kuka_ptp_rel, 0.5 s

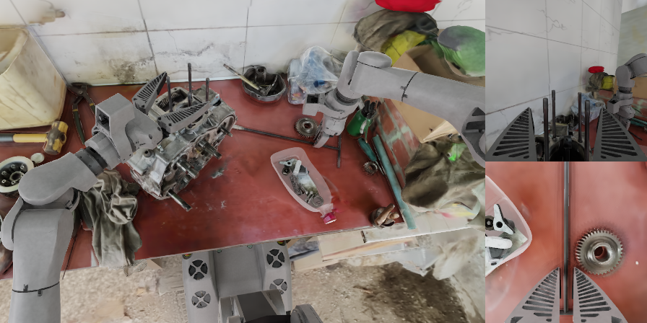R joints -2 -42 -103 -76 25 -51 57, 565 -271 21, 1 0 -100, 94 -34 0, 21. L joints 96 33 -15 -123 -35 28 -41, 565 144 312, 69 -71 -9, -72 -70 0, 119. Camera 109 116 830, 45 -13 -88, -15 -99 8

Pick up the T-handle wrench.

R: PTP_REL {A1 -0.35, A2 0.11, A3 0.03, A4 0.38, A5 0.00, A6 0.30, A7 -0.21}
R: GRIP(21.8)
L: GRIP(119.8)
